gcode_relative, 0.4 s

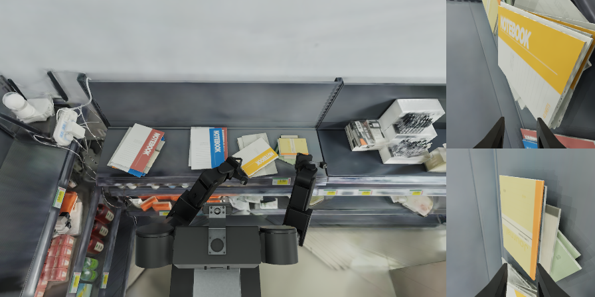R 474 -413 80, 83 1 -56, -56 0 -83, 26. L 430 -107 102, 65 -58 -50, -36 35 -87, 29. Camera -149 4 1238, 50 -3 -87, -1 -100 3

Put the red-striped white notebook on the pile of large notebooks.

T1 G91 G1 X0.0 Y0.0 Z0.0 A0.0 B0.0 C0.0 S26.2
T2 G91 G1 X14.1 Y88.4 Z21.6 A-6.5 B-7.6 C9.3 S30.3
